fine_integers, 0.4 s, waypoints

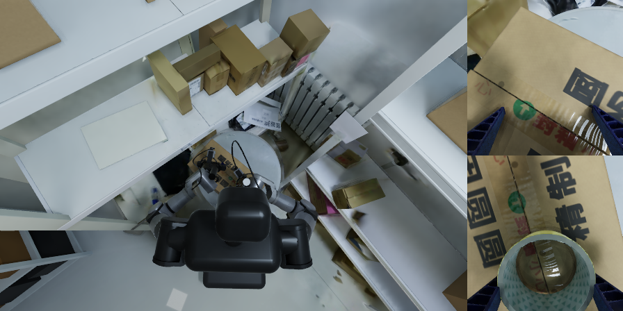R 275 -56 204, 26 20 -95, 59 -81 -1, 86. L 422 128 188, 63 -7 -78, -13 -99 -2, 103. Camera 28 1 1475, 32 0 -95, 2 -100 0
27455,-5581,20441,-28513,-9223,-4734,8642,42207,12756,18755,29279,-2015,10431,10340

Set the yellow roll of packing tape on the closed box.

26867,-5040,19615,-28479,-9235,-4735,7188,41918,13026,18366,29397,-1988,10249,10340
